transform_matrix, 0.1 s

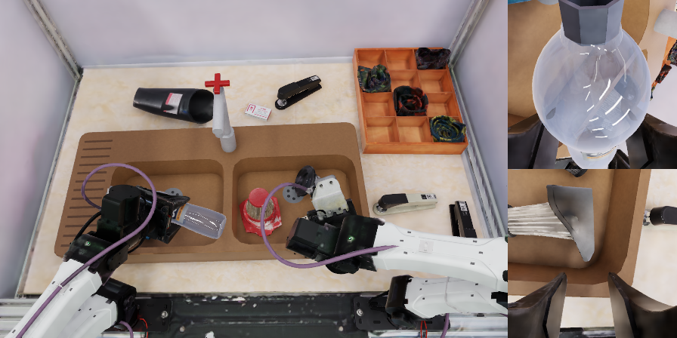R 158 -178 112, 71 -11 -69, 16 -93 32, 42. L 214 181 108, 69 -30 -66, 60 -28 75, 55. Camera -167 -31 964, 49 4 -87, 0 -100 -5
right matrix: 0.680 0.165 0.714 0.158 0.339 -0.935 -0.107 -0.178 0.650 0.315 -0.692 0.112; gripper: 0.042
left matrix: 0.406 0.596 0.693 0.214 0.914 -0.276 -0.298 0.181 0.013 0.754 -0.657 0.108; gripper: 0.055

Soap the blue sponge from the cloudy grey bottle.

right matrix: 0.680 0.165 0.715 0.158 0.340 -0.934 -0.107 -0.178 0.650 0.316 -0.691 0.112
left matrix: 0.400 0.447 0.800 0.237 0.863 -0.477 -0.165 0.186 0.308 0.757 -0.577 0.142; gripper: 0.045
